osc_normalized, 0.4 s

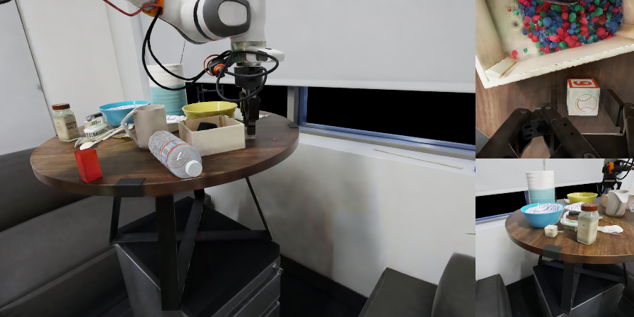R 665 -211 27, -3 0 -100, 70 71 -2, 53. Camera 75 -612 221, 74 56 -37, 59 -81 -4

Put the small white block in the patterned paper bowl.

[0.000, 0.000, 0.004, 0.003, 0.005, 0.000, -0.19]
